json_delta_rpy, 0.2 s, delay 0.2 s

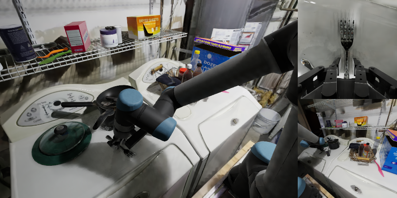R 414 361 23, 27 7 -96, -25 97 0, 26. Camera 16 514 561, 65 -49 -59, -59 -81 2

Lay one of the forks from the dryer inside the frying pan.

{"arm": {"position": {"x": -0.2, "y": -0.3, "z": 0.1}, "rotation": {"roll": 0.1, "pitch": -0.1, "yaw": 0.0}, "grip": 0.01}}
